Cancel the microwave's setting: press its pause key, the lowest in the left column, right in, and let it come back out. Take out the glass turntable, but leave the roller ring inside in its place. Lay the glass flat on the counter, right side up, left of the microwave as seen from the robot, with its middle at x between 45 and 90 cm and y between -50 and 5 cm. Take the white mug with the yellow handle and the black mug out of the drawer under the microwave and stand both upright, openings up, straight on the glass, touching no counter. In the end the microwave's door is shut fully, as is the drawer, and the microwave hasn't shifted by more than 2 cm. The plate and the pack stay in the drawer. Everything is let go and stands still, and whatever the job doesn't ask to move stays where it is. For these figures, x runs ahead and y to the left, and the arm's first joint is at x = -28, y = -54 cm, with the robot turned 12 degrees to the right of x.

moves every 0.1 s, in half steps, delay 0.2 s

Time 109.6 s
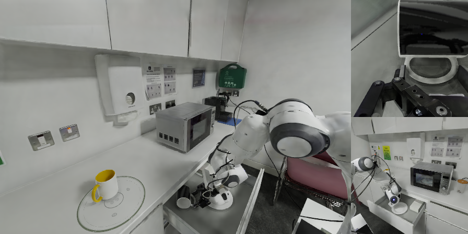C519 R524685404424565499500501600076e589541349

R542500443502460502490
R547500448502462502490
R500500500500500500490
R500500500500500500490
R493500507
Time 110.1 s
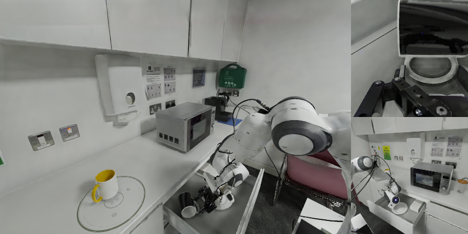C519 R528685396426565484480501598076e590540349

R493500507
R500496502500502500490
R505494495500496500490
R513492490500492500490
R518492483500488502490
R523494480500484502490
R527494478501482504490
R525496480503484504490
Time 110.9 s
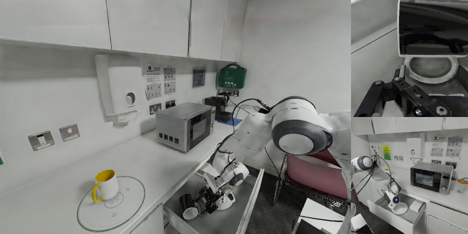C519 R529685394427566482477502597076e590539349

R524500482503484506490
R520500487503488504490
R517500491501492504490
R513500494501494504514
R512500496501494504511
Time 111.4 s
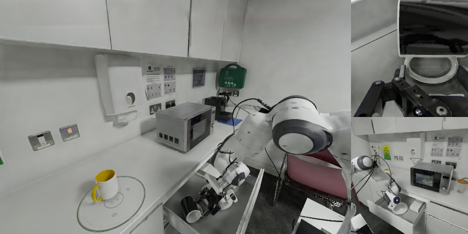C519 R531685392428565477471501596076e590539350

R512500496501494504511
R510498499503496504505
R507498503
R503496506
R501496506
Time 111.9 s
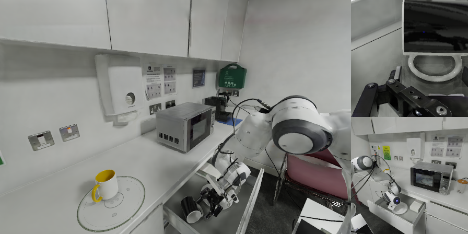C519 R532685391428565476469501595087e590539350

R499496504
hold
hold
hold
R510480502
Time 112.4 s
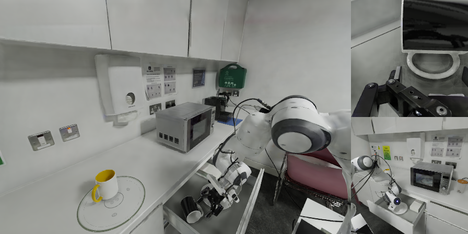C519 R533685392427564476469500595087e591538351

R526464508
R521428507
R512398502
R497366494
R486348488497502496500
R485374480507490491500
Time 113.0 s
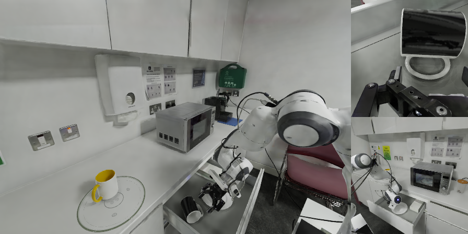C519 R534674393426563476467498594087e597531349

R486406476516478485500
R490450475522470483500
R492484477525466480500
R493504483527466478500
R490510489529464477500
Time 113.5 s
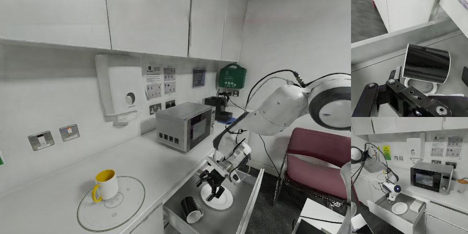C519 R531655390433569471452491587087e608520343

R483510496529462479500
R480506499532462481500
R480506501532462483500
R480506501532462483500
R480506501534462483500
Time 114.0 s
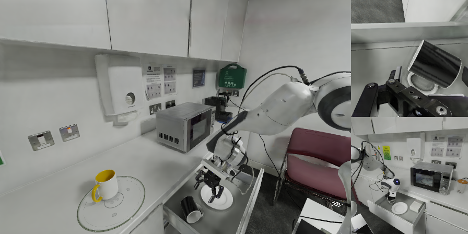C519 R531656386450580468430483569087e608519339

R478506501534462483500
R478506501534462483500
R476506500534460485500
R476506502534462485500
R476508502534462485500
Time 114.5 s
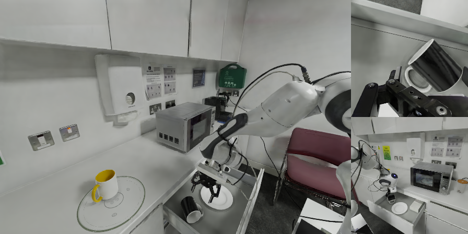C519 R529656384466590473412480543087e607519335

R476508502534462483500
R476508502534460483500
R474510504534462483500
R472510504534462485500
R470510504534464485500
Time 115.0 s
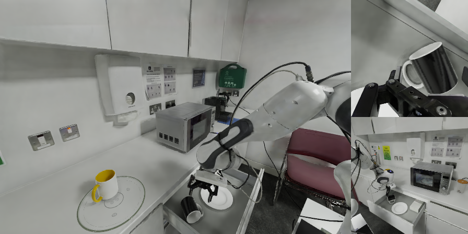C519 R528656382480596482402482513087e606519330

R470510502534462485500
R470510502536462484500
R468508503536462484500
R468508503534466487500
R468506505532468487500
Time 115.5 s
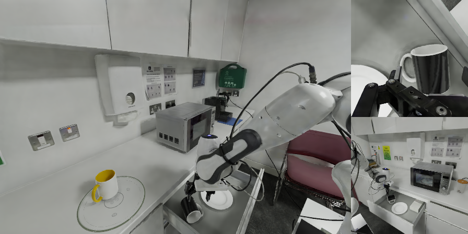C519 R527656380492600497402492483087e604520325

R473506508525480492500
R475504510518492495500
R475502512512500498500
R478500513508502501500
R478500513508502501500
